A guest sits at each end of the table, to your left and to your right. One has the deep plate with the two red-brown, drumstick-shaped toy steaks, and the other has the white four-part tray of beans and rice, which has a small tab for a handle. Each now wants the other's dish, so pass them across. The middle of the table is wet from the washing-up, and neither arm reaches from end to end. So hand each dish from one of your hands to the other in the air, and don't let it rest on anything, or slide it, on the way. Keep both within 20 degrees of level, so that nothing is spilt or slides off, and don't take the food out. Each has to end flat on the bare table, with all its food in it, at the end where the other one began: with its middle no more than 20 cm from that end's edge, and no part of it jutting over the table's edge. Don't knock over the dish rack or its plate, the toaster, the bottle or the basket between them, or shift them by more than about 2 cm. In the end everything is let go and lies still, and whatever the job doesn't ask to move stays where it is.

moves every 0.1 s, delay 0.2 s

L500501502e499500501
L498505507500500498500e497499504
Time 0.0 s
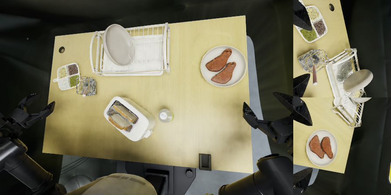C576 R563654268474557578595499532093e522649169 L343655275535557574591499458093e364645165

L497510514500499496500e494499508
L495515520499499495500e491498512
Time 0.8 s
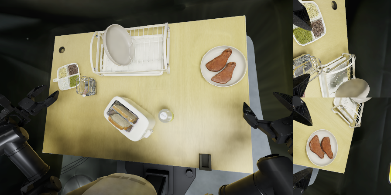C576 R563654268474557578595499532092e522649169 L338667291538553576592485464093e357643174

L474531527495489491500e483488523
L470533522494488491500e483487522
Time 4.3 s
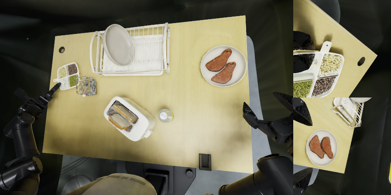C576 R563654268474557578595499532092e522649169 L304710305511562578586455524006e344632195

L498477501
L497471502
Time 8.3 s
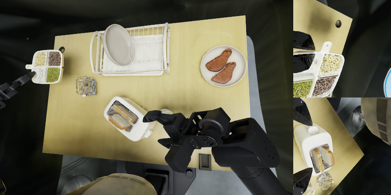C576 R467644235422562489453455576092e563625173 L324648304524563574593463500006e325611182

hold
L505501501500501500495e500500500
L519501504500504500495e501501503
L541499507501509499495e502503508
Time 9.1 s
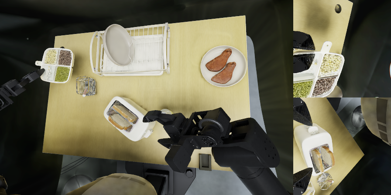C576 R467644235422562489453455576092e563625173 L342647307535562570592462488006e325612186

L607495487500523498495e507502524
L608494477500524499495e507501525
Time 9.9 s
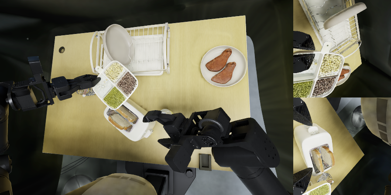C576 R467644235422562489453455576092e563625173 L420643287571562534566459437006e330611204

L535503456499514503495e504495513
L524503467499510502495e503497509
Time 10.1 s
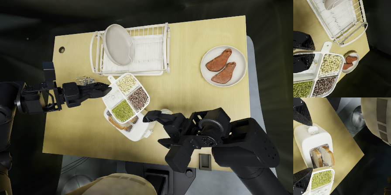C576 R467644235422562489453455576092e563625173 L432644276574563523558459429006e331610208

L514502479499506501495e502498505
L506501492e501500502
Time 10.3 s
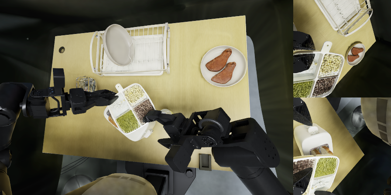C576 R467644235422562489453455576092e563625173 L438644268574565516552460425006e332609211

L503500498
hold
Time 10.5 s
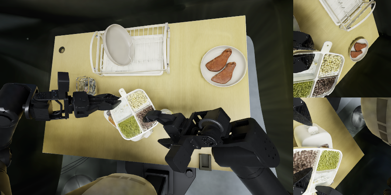C576 R467644235422562489453455576092e563625173 L440644265574566513550460423006e332609212

hold
hold
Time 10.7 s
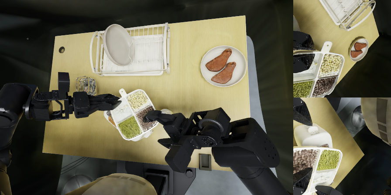C576 R467644235422562489453455576092e563625173 L440644264574566513550460423006e333609212

hold
hold
hold
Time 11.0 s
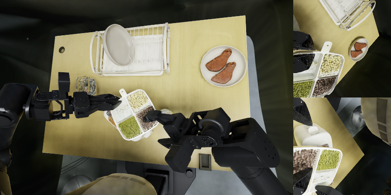C576 R467644235422562489453455576092e563625173 L441644264574566513550460423006e333609212

hold
R501499502500500500460
R502498503500500500460
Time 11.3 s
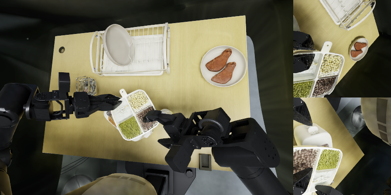C576 R467644235422562489453455576092e563625173 L441644264574566513549460423006e333609212

R502498504500500499460
R502499503500500499460
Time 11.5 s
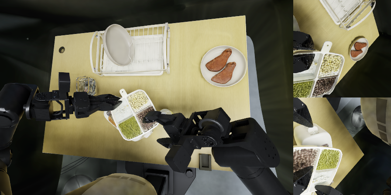C576 R467643235422561488453455576078e563625173 L441644264574566513549460423006e333609212

R501500501500500500460
R500500501500500500460
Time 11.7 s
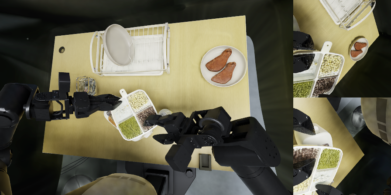C576 R468643236422562488453455576050e563624173 L441644264574566513549460423006e333609212

R501500501500500500469
R501500501500500500483
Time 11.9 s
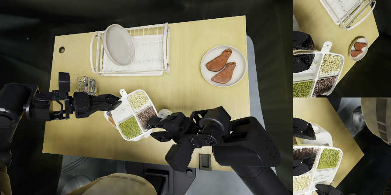C576 R468643236422562488453455575024e563624174 L441644264574566513549460423006e333609212

R500500501500500500494
R500500501500500500495
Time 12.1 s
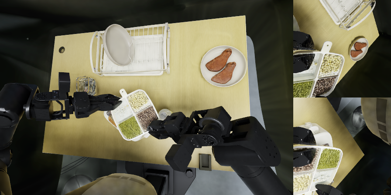C576 R468643236422562488453455575006e563624174 L441644264574566513549460423006e333609212

R500500501500500500495 L500500500500500500540
L500500500500500500540
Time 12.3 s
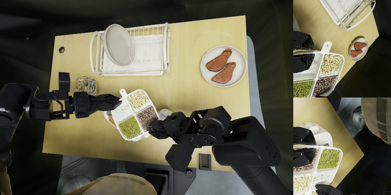C576 R468643236422562488452455575006e563624174 L441644264574566513549460423006e333609212

L499500500500500500540
L498500501500500500540
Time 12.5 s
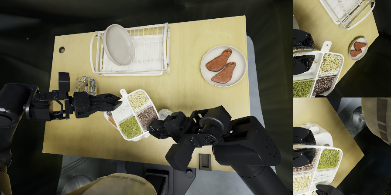C576 R468643236423562488452455576006e563624174 L441644264575565513549459423021e333609212

L497497502501500500540
L497495504503500500538
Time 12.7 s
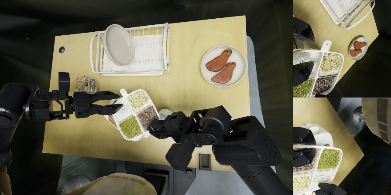C576 R468643236423562488452455576006e563624174 L441644264575565513549459423048e333609212

L496493505504499501524
L496492504504499501512
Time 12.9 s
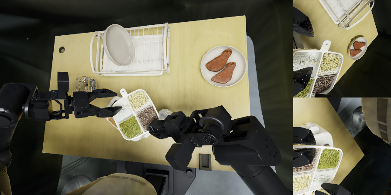C576 R468643236422562488452455576006e563624174 L441643265575565513549460422074e332608212

L498495502
L499499502
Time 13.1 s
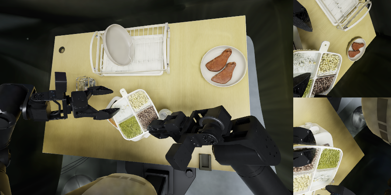C576 R468643236422562488452455576006e563624174 L440641265575565516549462422091e332608211

L499501501
hold
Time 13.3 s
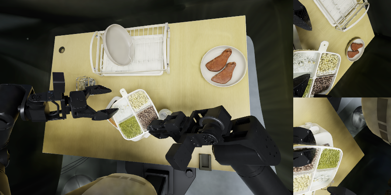C576 R468643236422562488453455576006e563625174 L440641266575565517549463421093e332607211

hold
hold
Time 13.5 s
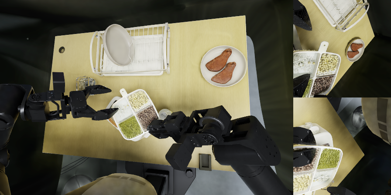C576 R468643236422562488453455576006e563625174 L440641266574565517550463421093e332607211

R503500503500502500495e500500497
R513500512501506500495e499501491
R528501524501512500495e498502483
R543502532501518500495e497502476
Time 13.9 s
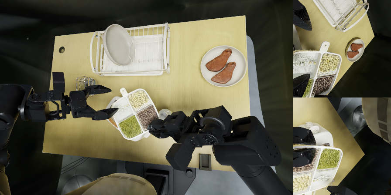C576 R469643237422562490454454576006e563625173 L440641266574565517550463421093e332607211

R556504534500522499495e496500471
R565505530500523499495e496498468
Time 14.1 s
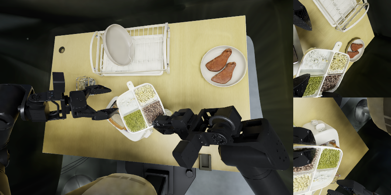C576 R475643243421562498462453580006e562625170 L440641266574565517550463421093e332607211

R570506524500523498495e496497468
R568507516499521497495e496495471
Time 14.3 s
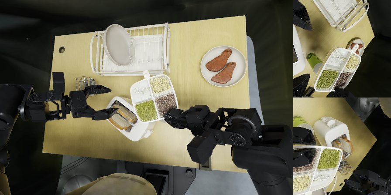C576 R486643250422562511474453584006e562625164 L440641266574565517550463421093e332607211

R557505508499516497495e497495477
R537504503499510498495e498496485
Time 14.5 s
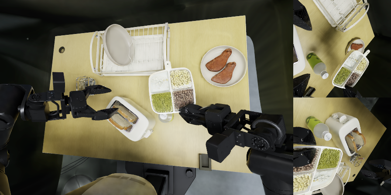C576 R500644254426563523487453587006e561625158 L440641266574565517550463421093e332607211

R516502500499505499495e499498493
R505502499
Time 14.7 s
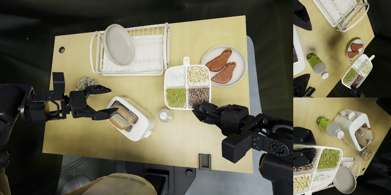C576 R510645256430564530495453588006e560624154 L440641266574565517550463421093e332607211

hold
hold
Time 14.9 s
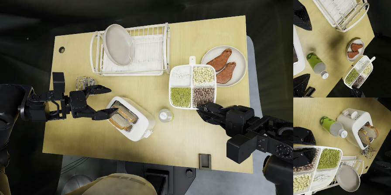C576 R512645256431565531497454589006e560624153 L440641266574565517550463421093e332607211

hold
R503505501500501500495e500500498
R509517506501505501495e496500492
R516535508501511503495e492501484
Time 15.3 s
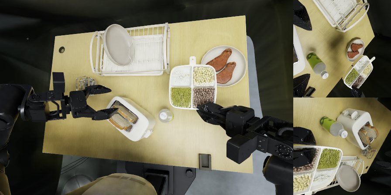C576 R512645256431565532497454589006e560624152 L440641266574565517550463421093e332607211

R523553504499515503495e488501477
R528568494498517503495e485500472
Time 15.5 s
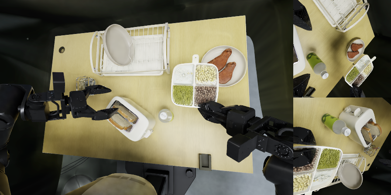C576 R515649259432563537502451587006e559624151 L440641266574565517550463421093e332607211

R530577482498517502495e483497468
R528582467497517501495e481495466
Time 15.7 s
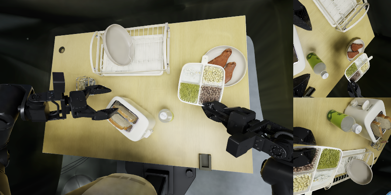C576 R520660260436562545513450586006e556624146 L440641266574565517550463421093e332607211

R524579455496516500495e481492466
R518571446495513500495e482490469
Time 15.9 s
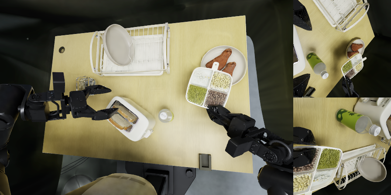C576 R526675257441561553524450583006e553623139 L440641266574565517550463421093e332607211

R512559445496510500495e485490474
R506544452497508501495e488491480
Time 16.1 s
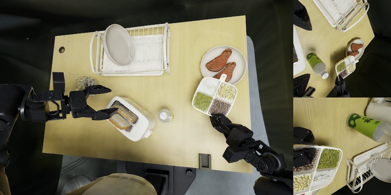C576 R531690248448562559533451581006e549622133 L440641266574565517550463421093e332607211

R502526467497505501495e493494488
R500511485e497497495
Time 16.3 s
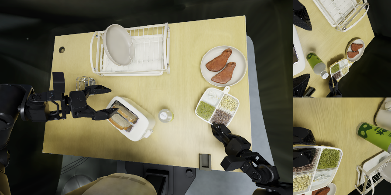C576 R533701238452563561538453579006e546620128 L440641266574565517550463421093e332607211

R499502497
hold
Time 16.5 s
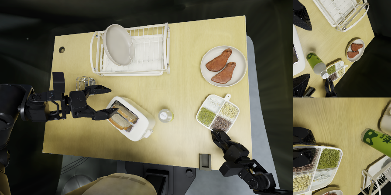C576 R534705232453564561541454579006e545619126 L440641266574565517550463421093e332607211

hold
hold
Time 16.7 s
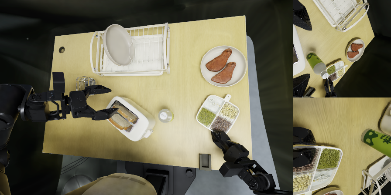C576 R534705232453564561541454579006e545619126 L440641266574565517550463421093e332607211

R500504500
R500507500
R500509501
R500508502
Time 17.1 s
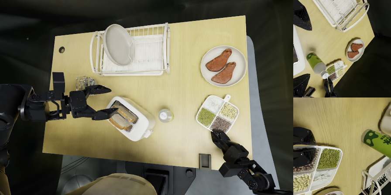C576 R534706232453564561541455579006e545619126 L440641266574565517550463421093e332607211

R500507501
R501506501
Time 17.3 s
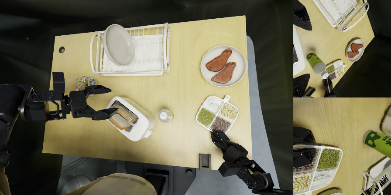C576 R534708232453564561541455579006e545620127 L440641266574565517550463421093e332607211

R501506500500499500516
R501505498499499499516
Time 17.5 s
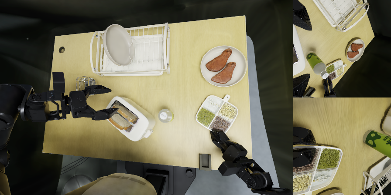C576 R533709232453563562541454578006e545621127 L440641266574565517550463421093e332607211

R501504497499500499512
R500501498499500500505
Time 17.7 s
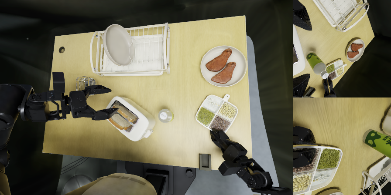C576 R533709233453563562541453578012e545621128 L440641266574565517550463421093e332607211

R498491493
R496480488
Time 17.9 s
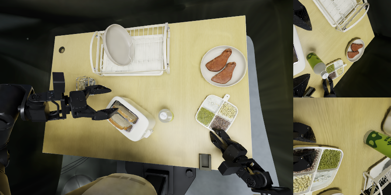C576 R533709233453563562541453579019e545621128 L440641266574565517550463421093e332607211

R494474485
R494474484
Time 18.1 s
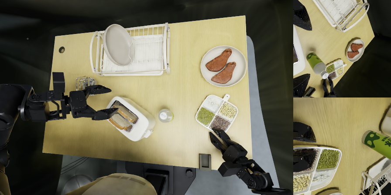C576 R533707231453563562541454579020e544619126 L440641266574565517550463421093e332607211

R497485490
R500497495
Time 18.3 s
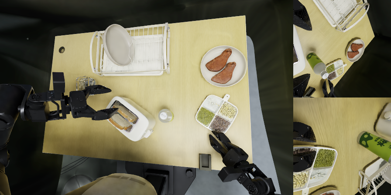C576 R531701229453563562541454579020e543616122 L440641266574565517550463421093e332607211

R501501498
R501501498
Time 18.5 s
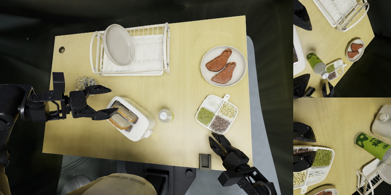C576 R531698227453563562541454579020e542614120 L440641266574565517550463421093e332607211

hold
hold
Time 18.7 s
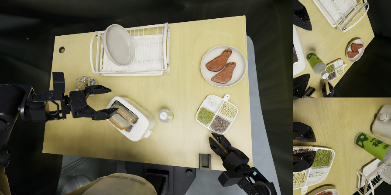C576 R531698227453563561541454579020e542613120 L440641266574565517550463421093e332607211

hold
R500501506500502500500e499503501
R501504522502506502500e498512507
R500505545504510504500e497524517
